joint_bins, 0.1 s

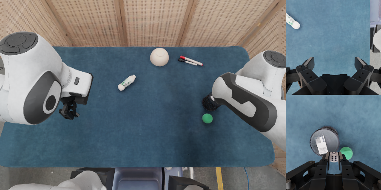R joints 1 -2 -10 -143 -1 139 12, 457 -326 160, -1 0 -100, -91 -42 1, 17. L joints 0 -40 1 -154 1 112 45, 322 261 296, -4 0 -100, -100 -1 4, 85. Camera 167 7 873, 35 4 -94, 12 -99 0

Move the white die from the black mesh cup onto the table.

128 128 128 128 128 128 128 0 128 128 128 128 128 128 128 255
